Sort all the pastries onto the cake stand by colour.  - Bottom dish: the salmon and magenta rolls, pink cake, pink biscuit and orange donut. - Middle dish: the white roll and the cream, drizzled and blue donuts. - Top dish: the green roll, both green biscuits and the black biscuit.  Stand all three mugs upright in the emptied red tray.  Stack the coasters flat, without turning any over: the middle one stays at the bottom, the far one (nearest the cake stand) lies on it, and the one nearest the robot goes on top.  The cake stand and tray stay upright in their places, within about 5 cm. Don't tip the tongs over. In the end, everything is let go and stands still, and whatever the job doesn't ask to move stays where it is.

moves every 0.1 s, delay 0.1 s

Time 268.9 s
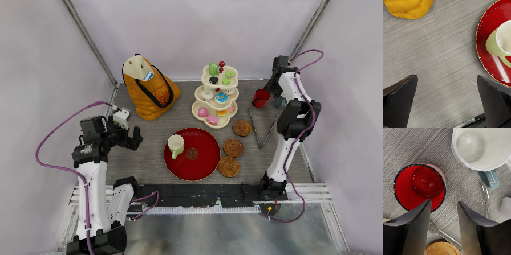C560 R609683408540582540571500429036 L432660335532561572591501459085

R503522506
R503520506
R504519506
R503515504
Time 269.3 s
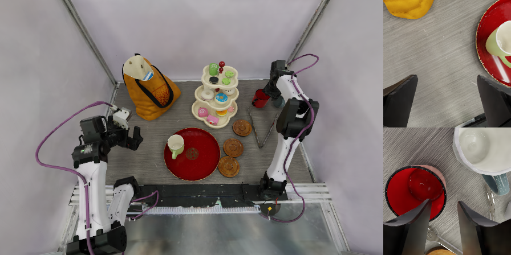C560 R610690408540583539571499429036 L432660335532561572591501459085

R503512504
R503511503
R502512502
R503514502
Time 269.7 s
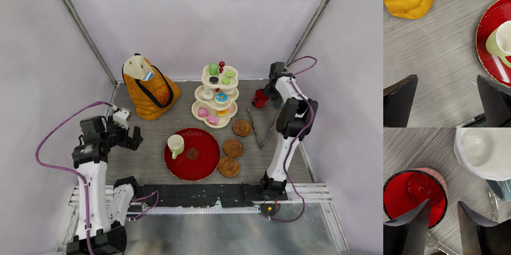C560 R610692409540582540571500429036 L432660335532561572591501459085

R502515502
R502512501
R501508500
R501505500
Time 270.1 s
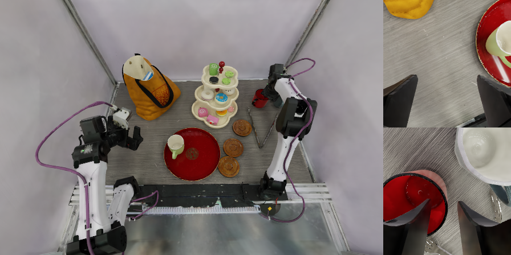C560 R611695410540582540570500429036 L432660335532561572591501459085

R501504500
R501504500
R501504500
R501503499
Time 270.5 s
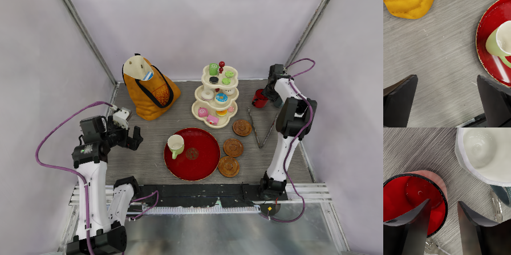C560 R611695410541582540570500429036 L432660335532561572591501459085

R500503499
hold
hold
hold
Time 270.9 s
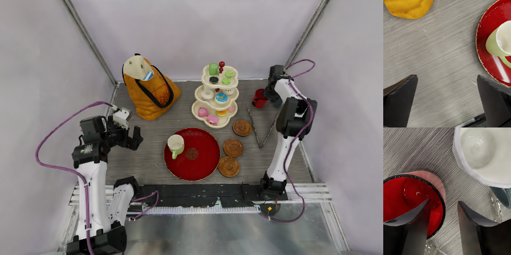C560 R611696409541582540570500429036 L432660335532561572591501459085

hold
R499499501500499500464
R499499500500499500464
R500499500500500500476
